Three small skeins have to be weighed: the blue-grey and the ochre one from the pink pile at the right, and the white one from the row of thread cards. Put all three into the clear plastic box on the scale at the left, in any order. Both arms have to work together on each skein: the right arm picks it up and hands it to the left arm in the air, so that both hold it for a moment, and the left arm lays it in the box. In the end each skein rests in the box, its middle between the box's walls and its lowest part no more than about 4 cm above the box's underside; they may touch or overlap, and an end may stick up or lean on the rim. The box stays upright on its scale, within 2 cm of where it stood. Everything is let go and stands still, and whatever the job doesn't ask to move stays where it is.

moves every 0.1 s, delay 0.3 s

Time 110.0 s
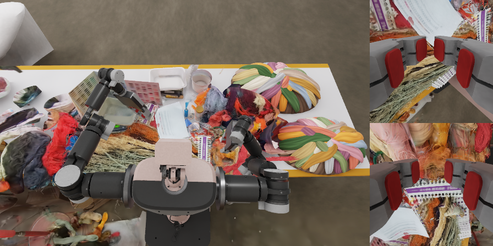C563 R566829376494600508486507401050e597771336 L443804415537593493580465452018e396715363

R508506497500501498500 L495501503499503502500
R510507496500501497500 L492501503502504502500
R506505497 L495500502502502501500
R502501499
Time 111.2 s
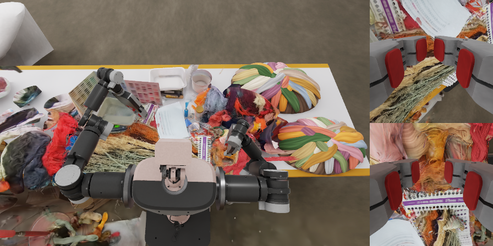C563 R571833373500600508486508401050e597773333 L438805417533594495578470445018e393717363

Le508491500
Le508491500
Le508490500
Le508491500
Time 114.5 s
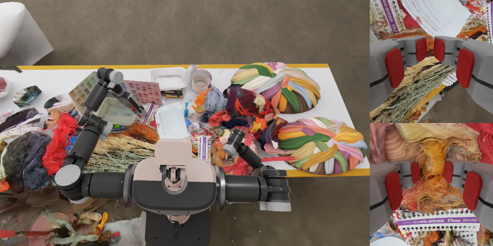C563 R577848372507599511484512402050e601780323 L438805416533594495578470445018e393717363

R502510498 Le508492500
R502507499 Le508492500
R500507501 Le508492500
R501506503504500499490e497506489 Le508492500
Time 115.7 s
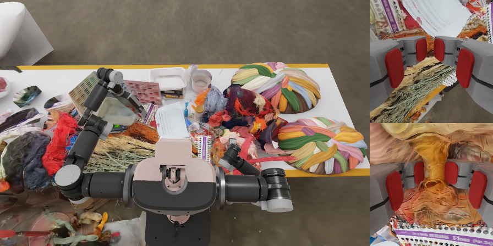C563 R578855375511595529486531406019e601786308 L438805416533594495578470445018e393717363

R499495500494500501500e482498512 Le508492500
R498491502495500501500e478498510 Le508492500
R497490501497501501500 Le508492500
R494486500497500501500 Le508492500
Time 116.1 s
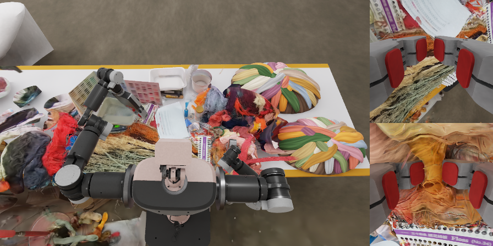C563 R578855373511596525486527405020e597787306 L438805416533594495578470445018e393717363

R492482500496500501500 Le508492500
R488477502495500501500 Le508492500
R485474503494500501500e470485528 Le508492500
R485472507493500501500e470479533 Le508492500
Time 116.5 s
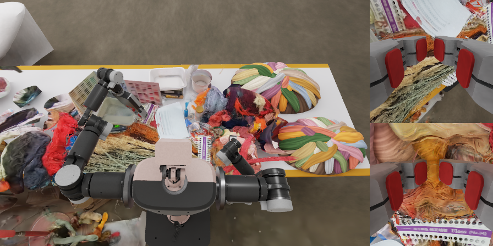C563 R576849373510597520485521404019e589785313 L438805416533594495578470445018e393717363

R500500500500500500500
R500500500500500500500
R499497495496500500500
R496495503
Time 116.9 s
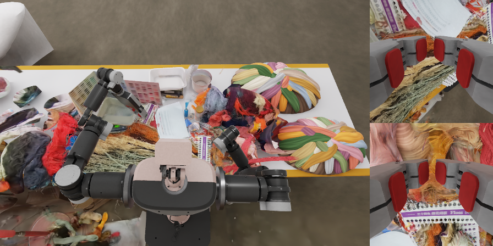C563 R572842375509598515484516403019e581780322 L438805416533594495578470445018e393717363

hold
Le508491500
Le508491500
Le508491500
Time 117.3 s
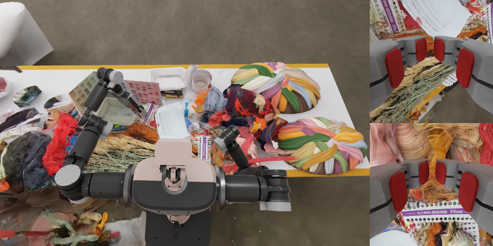C563 R572841374509599512485513402019e581780323 L438805416533594495578470445018e393717363

Le508492500
Le508492500
Le508491500
Le508491500
Le508492500
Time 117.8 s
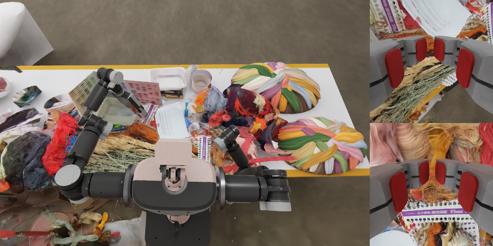C563 R572841374509599512485513402019e581780323 L438805416533594495578470445018e393717363

Le508492500
Le508492500
Le508492500
R502501499500500500537 Le506492500
R504503498500500500538 Le507491500
R504504497500500500513 Le508492500
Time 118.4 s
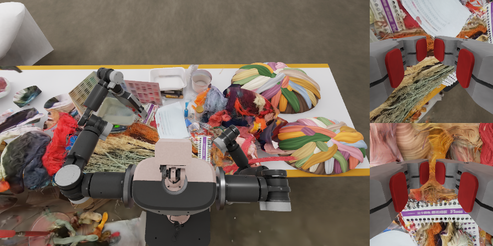C563 R572841374509599512485513402019e581780322 L438805416533594495578470445018e393717363

R504503497 Le508492500
R504503497 Le508492500
R504503498 Le509492500
R503502498 Le509493500
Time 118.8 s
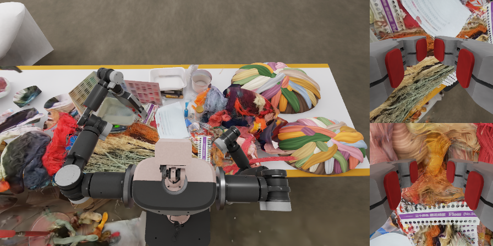C563 R573842373509599511485513402057e582781321 L438805416533594495578470445018e392717363

R502502498 Le509492500
R502502498 Le508492500
R503502499 Le509493500
R502502499 Le509493500
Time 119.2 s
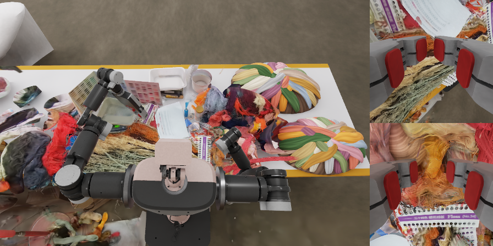C563 R575843372509599511485513402056e583782320 L438805416533594495578470445018e392716363

R502501499e495501496 Le509493500
R502501499e494501496 Le509493500
R501501498 Le509493500
R502501499 Le509493500
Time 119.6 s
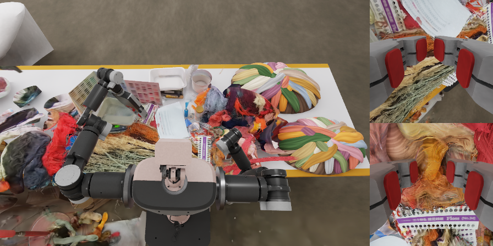C563 R576844371510599512485513402056e584782319 L438805416533594495578470445018e392716363

R501502499 Le509493500
R501502499 Le509493500
R502501499 Le509493500
R502501499 Le509493500
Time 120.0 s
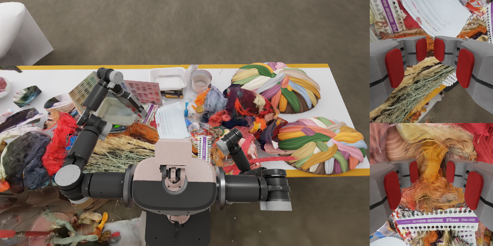C563 R576844371509599511485513402056e583783318 L438805416533594495578470445018e392716363

R502501499 Le509492500
R502501499 Le509492500
Le509493500
Re495500498 Le509493500
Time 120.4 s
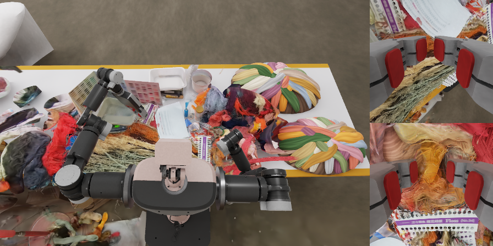C563 R577845370509599511485513402056e583783317 L438805416533594495578470445018e392716363

Re495500498 Le509493500
Le509493500
Le509493500
Le509493500
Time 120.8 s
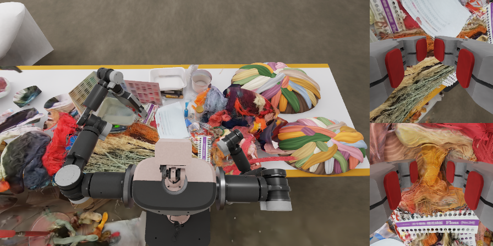C563 R578845371510599512485513402056e583783317 L438805416533594495578470445018e392716363

Le509492500
Le508492500
Le509493500
Le509493500
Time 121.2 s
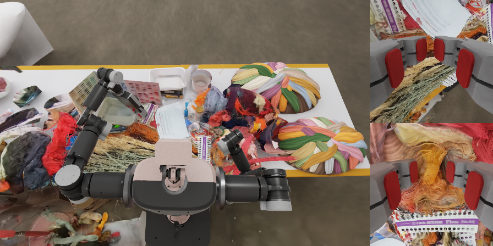C563 R577845370509599512485513402056e583783317 L438805417533594495578470445018e392716363

Le509493500
Le509493500
Le509493500
Le509492500
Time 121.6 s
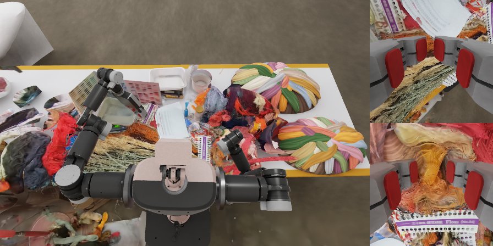C563 R577845370509599512485513402056e583783317 L438805416533594495578470445018e392716363

Le509492500
Le509493500
Le509493500
Le509493500
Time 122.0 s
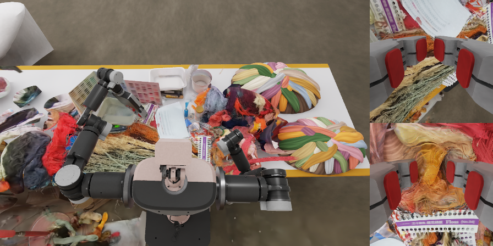C563 R577845370509599512485513402056e583783317 L438805416533594495578470445018e392716363

Le509493500
R499505501500501501494 Le507492500
R499510502500502501494 Le507491500
R500511501499503500500 Le508493500
R500510501 Le509494500
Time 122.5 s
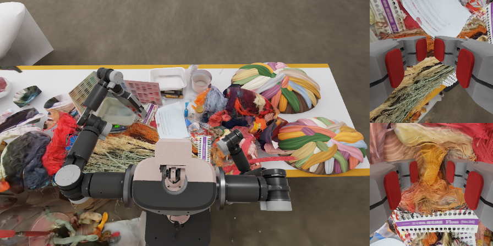C563 R577846371509599512484513402049e583783316 L439805416533594495578470445018e392716363

R499509501500502500500 Le509494500
R500508501 Le509494500
R500506500500502500500 Le509494500
R500505501 Le509494500
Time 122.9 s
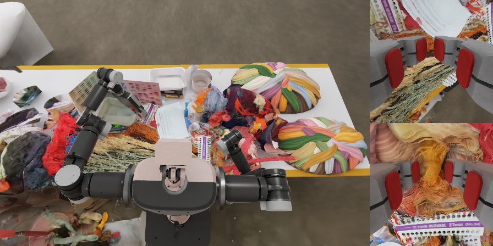C563 R576850371509599511481512403050e583784315 L438805417533594495578470445018e392716363

R500505501 Le509494500
R500506500 Le509494500
R500505500 Le509494500
R501503500 Le509494500
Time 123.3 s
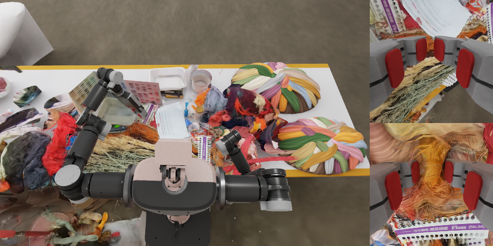C563 R576852372509599511480513403050e583784314 L438805417533594495578470445018e392716363

R501503500 Le509494500
R500503501 Le509494500
R500503500 Le509494500
R501502501502500500490 Le509494500
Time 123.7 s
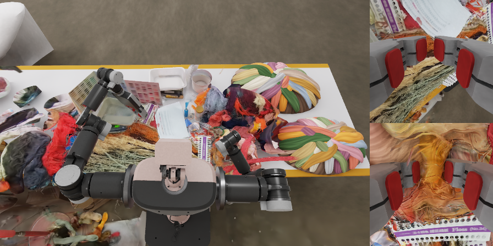C563 R576854372509599511480513403050e584785313 L438805416533594495578470445018e392716363

R501502502503500499490 Le509494500
R500502501503500499508 Le509494500
R500501501504500499500 Le510494500
R501502500503500499500 Le510494500
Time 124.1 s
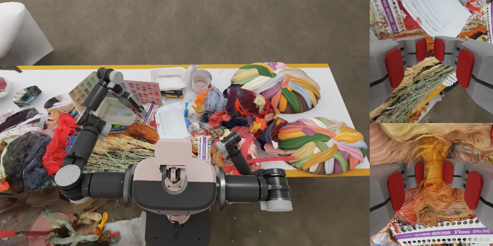C563 R577855373509599513479515403038e585785311 L438805416533594495578470445018e392716363

R501502501504500499493 Le509494500
R501500502507500499493 Le509494500
R501501500506500499500e500505481 Le509494500
R501501499504500499496e497503484 Le509494500
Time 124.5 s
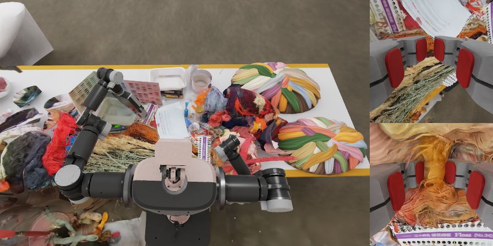C563 R577855373511598519480521404037e585787307 L438805416533594495578470445018e392716363

R500500500504500500493 Le510494500
R500500499502500500496 Le509494500
R501500498500500500495 Le509494500
R500498498499500500494 Le510494500
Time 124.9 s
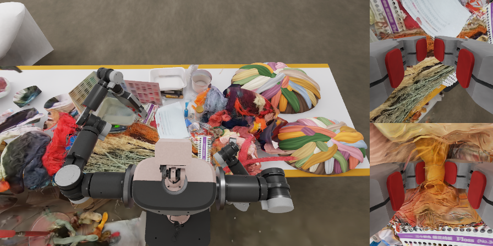C563 R578856373512596526480528406025e586788301 L438805417533594495578470445018e392716363

R500498498 Le509494500
Re493499500 Le509493500
R500499499499500500507e493499500 Le509494500
R500500499 Le510494500
